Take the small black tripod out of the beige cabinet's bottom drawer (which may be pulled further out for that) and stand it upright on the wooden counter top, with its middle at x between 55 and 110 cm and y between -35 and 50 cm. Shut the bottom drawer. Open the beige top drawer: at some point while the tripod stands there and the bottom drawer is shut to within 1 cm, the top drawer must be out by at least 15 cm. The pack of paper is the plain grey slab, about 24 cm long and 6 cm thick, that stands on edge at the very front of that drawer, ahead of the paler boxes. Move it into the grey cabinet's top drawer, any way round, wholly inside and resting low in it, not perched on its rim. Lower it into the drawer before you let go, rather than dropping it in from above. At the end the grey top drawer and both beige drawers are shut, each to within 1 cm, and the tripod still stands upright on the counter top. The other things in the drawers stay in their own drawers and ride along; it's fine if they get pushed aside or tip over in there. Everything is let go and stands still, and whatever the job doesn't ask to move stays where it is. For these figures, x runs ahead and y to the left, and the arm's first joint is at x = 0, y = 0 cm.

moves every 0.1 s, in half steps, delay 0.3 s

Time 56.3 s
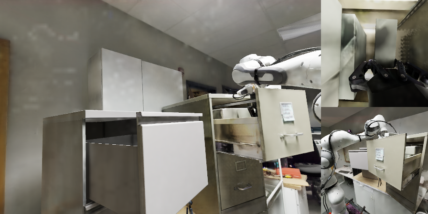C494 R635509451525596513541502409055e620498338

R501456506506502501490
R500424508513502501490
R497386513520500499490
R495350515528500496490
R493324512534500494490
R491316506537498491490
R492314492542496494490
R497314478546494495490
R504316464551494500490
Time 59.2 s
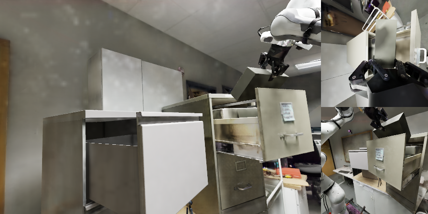C494 R636447447498563578525576439055e631500321

R507494504
R505500503
R502504500
R501504498
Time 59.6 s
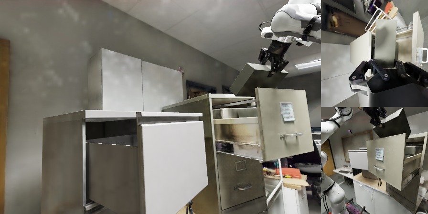C494 R636443447499561579524577441055e631499323

R501504496
R501504494
R501504494
R487504489
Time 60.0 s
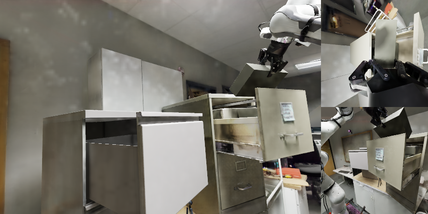C494 R637443448500561579524577441055e630499323

R472502484498496500490
R429500469498490500490
R391500456496486501490
R353500442496482501490
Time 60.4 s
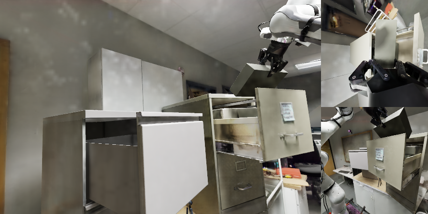C494 R636443448499561579525577441055e630499323

R332502432495480503490
R325504430495480503490
R325506428495482503490
R329508429495482503490
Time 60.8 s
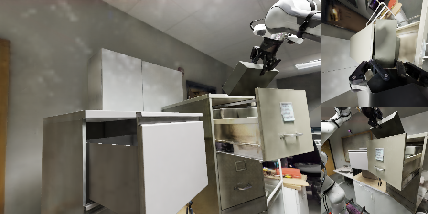C494 R618441442492561579532576444055e628499322

R334510430495484503490
R336518432494484501490
R338524431492486500490
R339534435491486496490
